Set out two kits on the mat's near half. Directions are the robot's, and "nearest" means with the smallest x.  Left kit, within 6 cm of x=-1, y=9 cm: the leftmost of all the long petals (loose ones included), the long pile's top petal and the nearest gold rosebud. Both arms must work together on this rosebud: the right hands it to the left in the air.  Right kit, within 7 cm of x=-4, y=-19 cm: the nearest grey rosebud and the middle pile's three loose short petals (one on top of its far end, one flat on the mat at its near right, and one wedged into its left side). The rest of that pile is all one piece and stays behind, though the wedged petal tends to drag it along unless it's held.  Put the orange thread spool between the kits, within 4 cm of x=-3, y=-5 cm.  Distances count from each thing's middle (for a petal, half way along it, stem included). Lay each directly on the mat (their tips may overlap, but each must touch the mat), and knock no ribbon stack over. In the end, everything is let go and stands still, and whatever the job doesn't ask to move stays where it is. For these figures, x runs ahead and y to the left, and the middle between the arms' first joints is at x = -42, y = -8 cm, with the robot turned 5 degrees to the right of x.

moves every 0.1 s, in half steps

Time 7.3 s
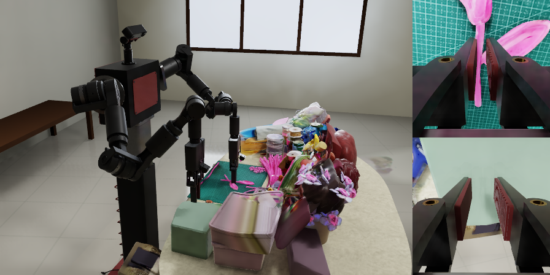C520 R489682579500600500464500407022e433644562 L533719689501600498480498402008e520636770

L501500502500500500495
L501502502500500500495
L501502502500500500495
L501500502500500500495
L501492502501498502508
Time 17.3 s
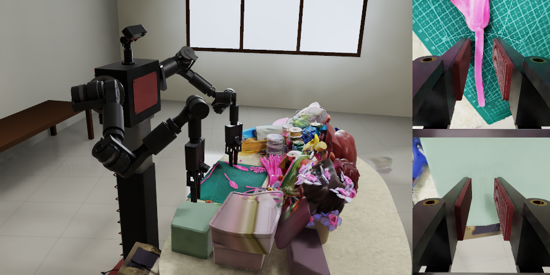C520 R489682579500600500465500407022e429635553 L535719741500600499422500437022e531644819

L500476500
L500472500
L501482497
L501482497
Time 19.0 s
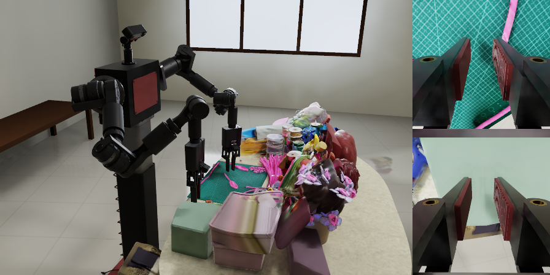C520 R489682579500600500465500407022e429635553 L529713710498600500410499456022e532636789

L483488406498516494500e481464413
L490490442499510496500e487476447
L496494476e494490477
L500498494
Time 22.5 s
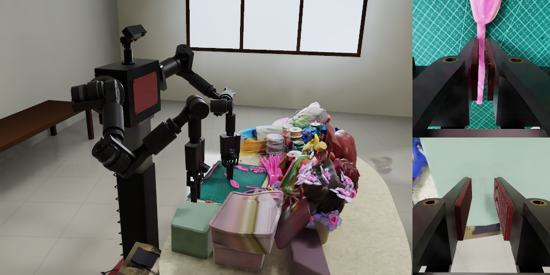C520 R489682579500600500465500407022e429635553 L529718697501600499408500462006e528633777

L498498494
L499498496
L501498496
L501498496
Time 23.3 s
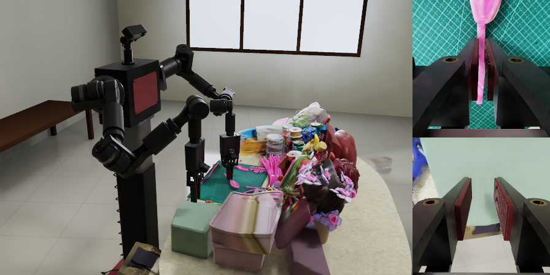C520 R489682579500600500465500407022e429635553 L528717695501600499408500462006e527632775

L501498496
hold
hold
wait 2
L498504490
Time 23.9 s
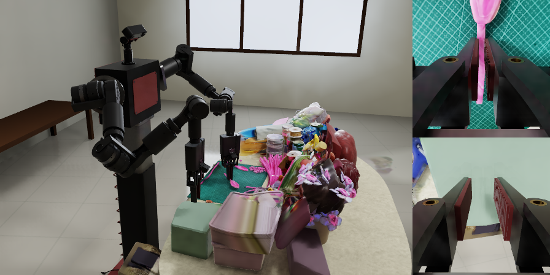C520 R489682579500600500465500407022e429635553 L528717694501600500408500462006e527632774

L498510482
L497508486
L497510492
L499514496
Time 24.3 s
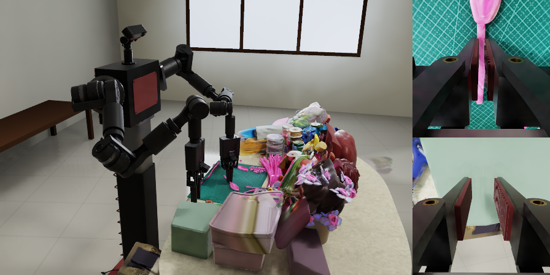C520 R489682579500600500465500407022e429635553 L528719692501600500408500462006e525632772

L499508498500500500516
L499502498500500500516
L500500500500500500512
hold
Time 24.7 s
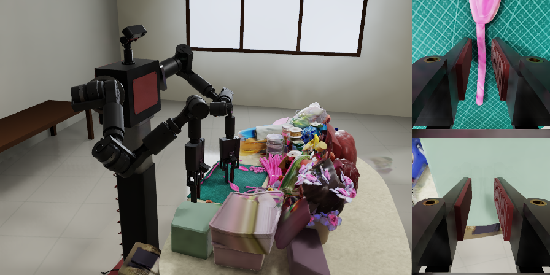C520 R489682579500600500465500407022e429635553 L528720691501600499408500462020e525632771

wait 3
L500488500
L500476500
L502472499
L502482499
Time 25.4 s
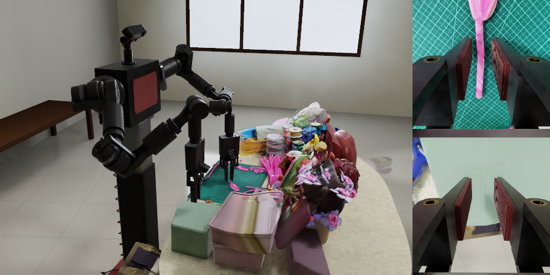C520 R489682579500600500465500407022e429635553 L527717692501600500407501462020e525631771

L500482500
L500476500
L499474498
L500486500
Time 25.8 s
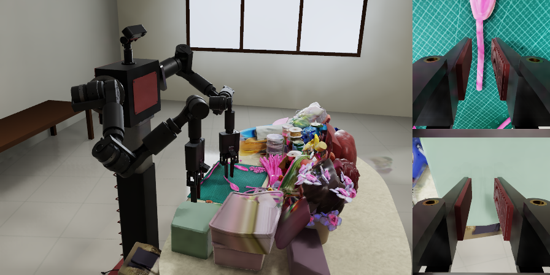C520 R489682579500600500465500407022e429635553 L527713692501600500407501462020e526629771

L500496500
hold
hold
L501500497500498500500e499498498
L502500495500492500500e499498496
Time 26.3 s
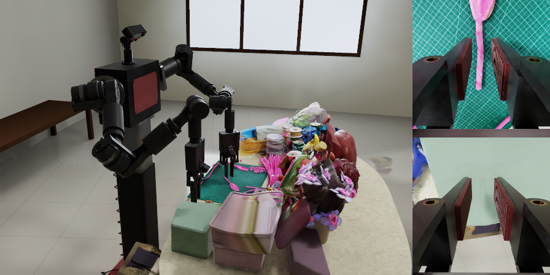C520 R489682579500600500465500407022e429635553 L527712691501600500408501461020e526629771

L505498492497484499500e497500497
L508500487497476497500e497502497
L510500481497472497500e495500493
L511500477495466498500e495500491
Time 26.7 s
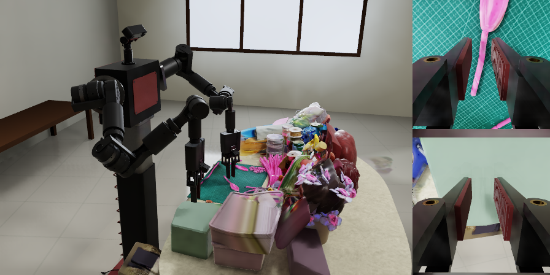C520 R489682579500600500465500407022e429635553 L530712689503600498418501443020e526629770

L514500474493460498500e495500493
L516500473493458498500e493500492
L517498470493454498500e492500490
L516498469491452499500e492500490
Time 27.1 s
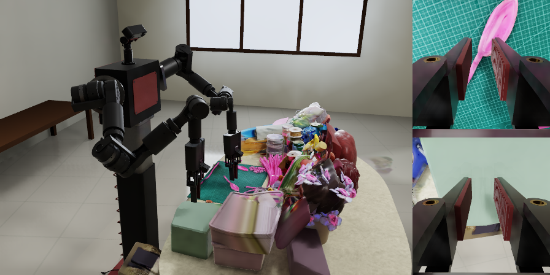C520 R489682579500600500465500407022e429635553 L533712683506600494442498418020e524629768

L518498468491450499500e492502490
L519498470491448499500e490502491
L517498470489448500500e493502492
L519498470489448500500e493500492
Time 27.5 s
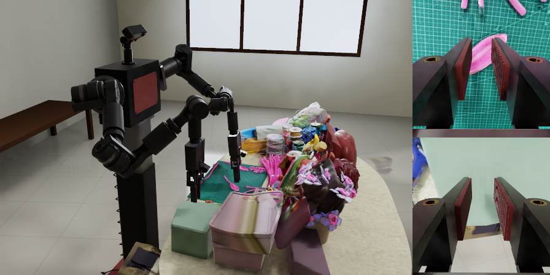C520 R489682579500600500465500407022e429635553 L536711677509599490475492404020e523629766

L519498472490450502500e492500490
L518498472490452502500e492500490
L516498475490454502500e493502492
L515498476490458502500e494502494
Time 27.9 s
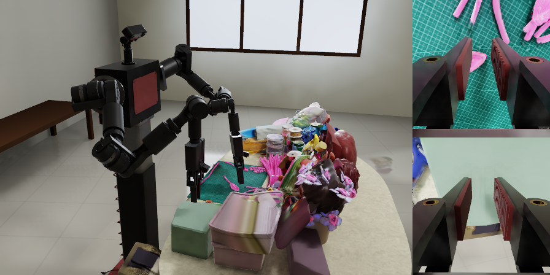C520 R489682579500600500465500407022e429635553 L541711671513598485517483403020e521629764

L513498478490462502500e494502494
L513498483490468502500e494502496
L510500486492472503500e494500496
L509500488494476502500e495498493
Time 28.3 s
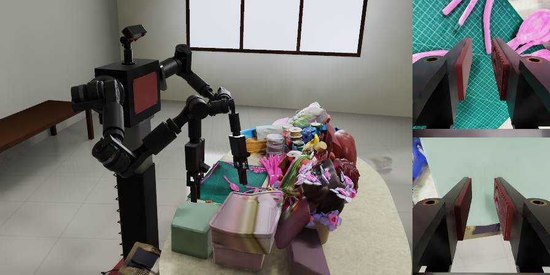C520 R489682579500600500465500407022e429635553 L543710668516597482540477411020e520629763

L505498490496484501500e496498495
L502500495498492501500e497500497
Le499500498
hold
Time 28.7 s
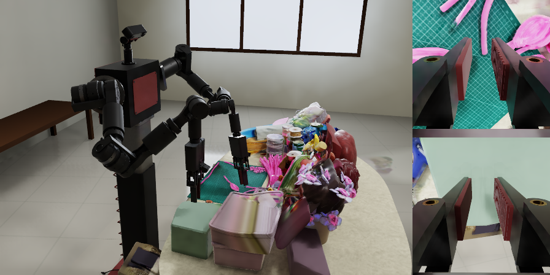C520 R489682579500600500465500407022e429635553 L544710667516597482545476414020e519629762

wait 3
L508510497
L513520495
L508514497
L508514497
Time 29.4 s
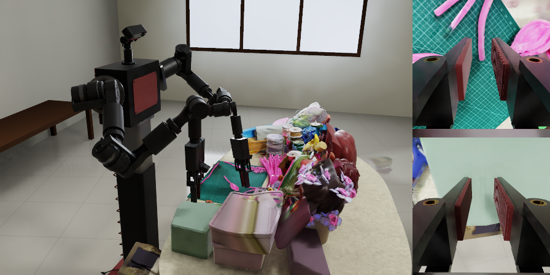C520 R489682579500600500465500407022e429635553 L546713666516597482546476415020e518629762

L511522496
L508522499e504492499
L502518499e507492502
L504514501
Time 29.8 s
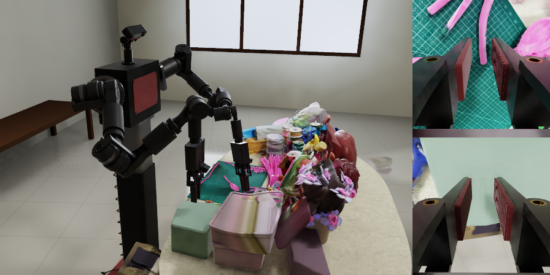C520 R489682579500600500465500407022e429635553 L546718665516597482545476414020e518628761

L503514501
L500510500500500500494
L500504500500500500494
L500500500500500500490
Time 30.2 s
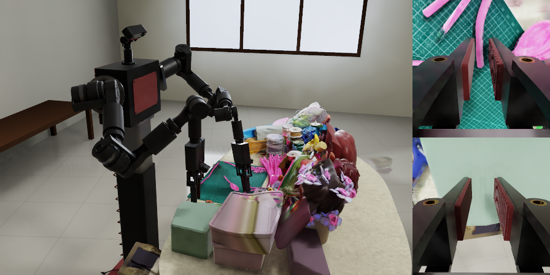C520 R489682579500600500465500407022e429635553 L547718665516597481546476414013e518628761

L500500500500500500492
L500500500500500500493
L500500500500500500495
hold
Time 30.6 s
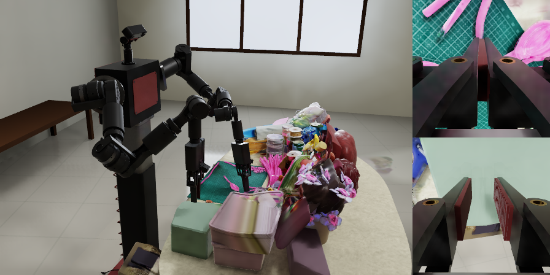C520 R489682579500600500465500407022e429635553 L547718665516597481546476414000e518628761

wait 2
L498488501500500494504
L498476501500500487500
L495474504498502484500
L489476506498502484500e516496515
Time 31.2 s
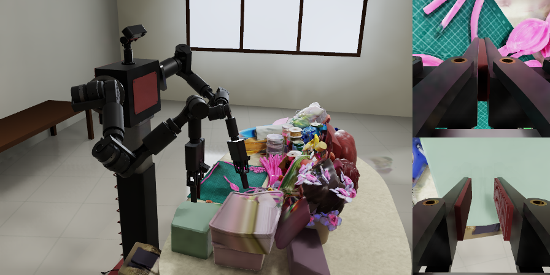C520 R489682579500600500465500407022e429635553 L545713664525595480544470415000e519629763

L491482505500502487500e513490508
L493480505500502487500
L492478507499500485500
L489482506500500489500
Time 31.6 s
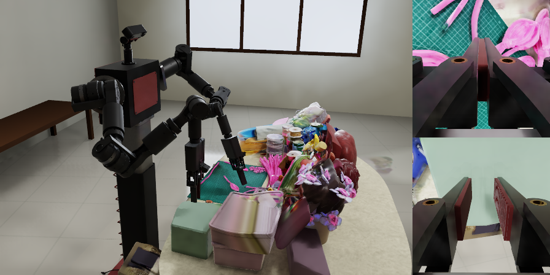C520 R489682579500600500465500407022e429635553 L543709665533592479541466415000e521628764

L489484506500502489500
L489480504500502487500
L492488503500500494500e504490499
Le506490498
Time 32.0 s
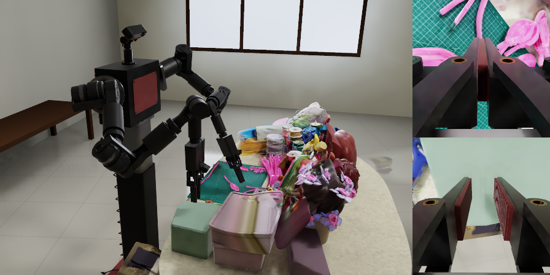C520 R489682579500600500465500407022e429635553 L541708667539590480539464415000e521628764

hold
hold
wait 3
L501506515503500501500e505504509
L506516557508502510500e522516537
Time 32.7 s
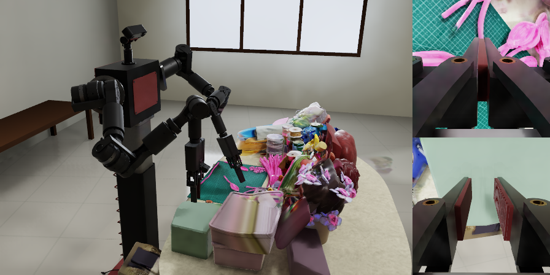C520 R489682579500600500465500407022e429635553 L542707669538591480538466414000e523629767

L512526610515504522500e540530575
L518528660520506531500e551538611
L524516694519510534500e551540641
L527498716516512532500e546538666
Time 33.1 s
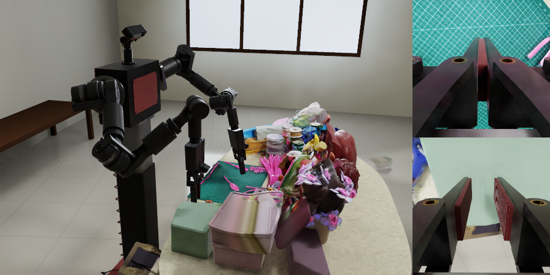C520 R489682579500600500465500407022e429635553 L546711703516598491535486407000e532635790

L528480730512514528500e533528678
L528462728509518520500e518514679
L525450716509518514500e505500666
L519448687507516508500e496490640
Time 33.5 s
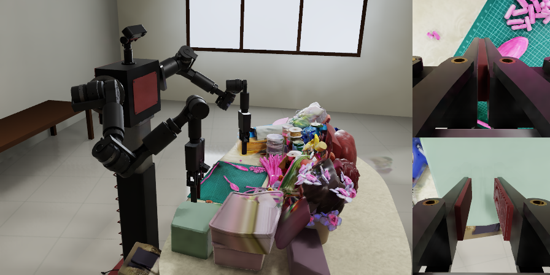C520 R489682579500600500465500407022e429635553 L550703748502600498522497402000e536638823

L512454645505514502500e492486607
L507472589504508501500e493488564
L502490535e496494525
L500498506
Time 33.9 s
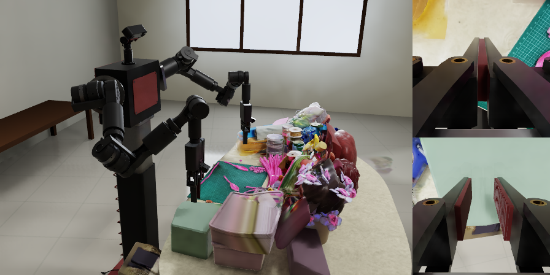C520 R489682579500600500465500407022e429635553 L553697764501600500517499402000e535636836

hold
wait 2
R506504506502498499500e503502503
R525510523508496499500e513508512
R549520548515494499500e527514528
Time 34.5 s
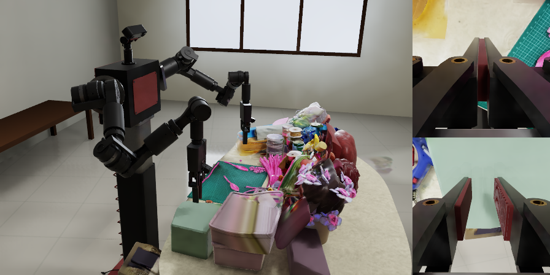C520 R493684582500600504466504406022e431636555 L552697764501600500517499402000e535636836

R572530574520490497500e543518542
R589536598524484496500e554520555
R600542617524478496500e566518570
R605548636520474497500e575510583
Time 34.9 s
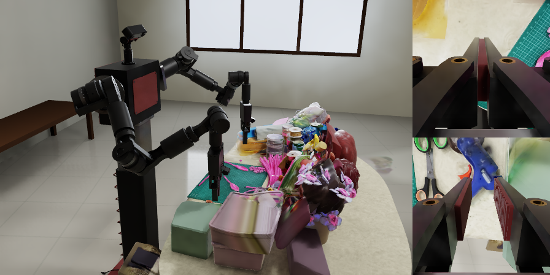C520 R512692603501598520480520404022e443639567 L552697764501600500517499402000e535636836

R602550652516470496500e580502592
R595550661511466494500e581492600
R585550663504462492500e579480605
R574546656495458491500e576468609
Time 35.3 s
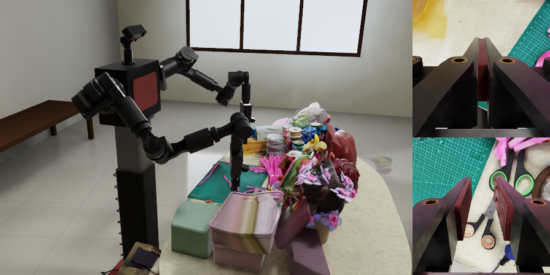C520 R529702631500597526504526403022e457638585 L552697764501600500517499402000e535636836

R563540643490456491500e568458611
R553534623485456488500e558454607
R547526600480460486500e546452596
R543518576480464486500e534452583
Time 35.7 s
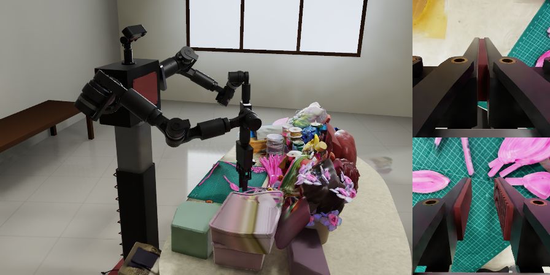C520 R542711658502599514539512409022e470629607 L552697764501600500517499402000e535636836

R536510553481470488500e525458570
R529504532483480489500e517468551
R518500519491488493500e508482529
R507498508497494497500e502492512
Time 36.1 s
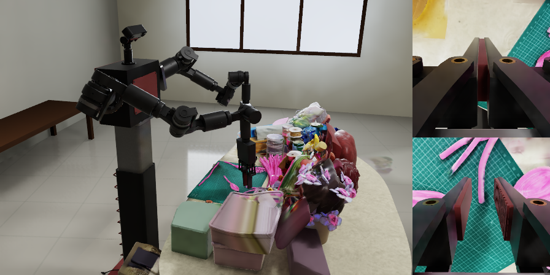C520 R547712664507600506552501414022e473623617 L552697764501600500517499402000e535636836

hold
hold
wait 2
R498512501
R499524503
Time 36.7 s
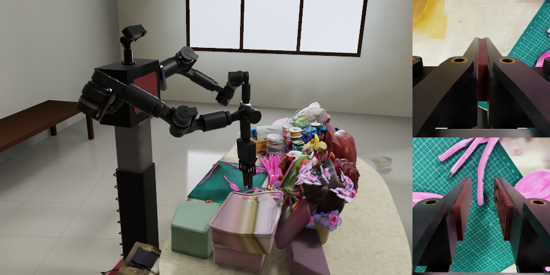C520 R548713665508600505552500415022e473623617 L552697764501600500517499402000e535636836

R499518503
R499518503
R499522503
R499520503
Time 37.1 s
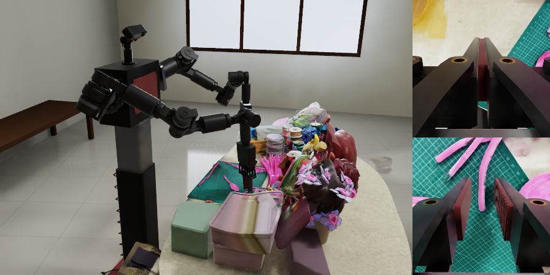C520 R548717665508600505552500415022e472624618 L552697764501600500517499402000e535636836

R498516501
R498514501
R500516500
R500510500501500502495
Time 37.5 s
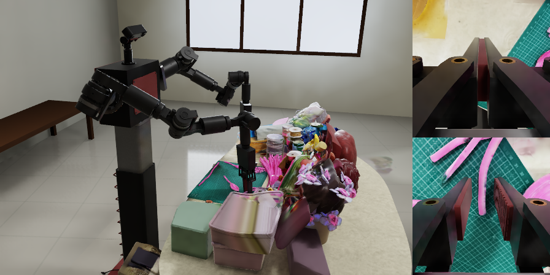C520 R548720665508600505552501415022e472625619 L552697764501600500517499402000e535636836

R498502501501500502495
R500500500500500500490
R500500500500500500491
R500500500500500500492
